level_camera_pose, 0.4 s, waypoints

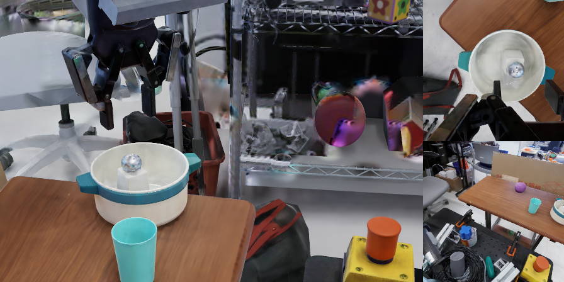R -100 349 716, 0 100 -1, -81 -1 -59, 54. Camera 487, 0 47 88, 100 0 0
R475587429500600499419499441054

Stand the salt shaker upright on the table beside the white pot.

R476601429500600499417499444054
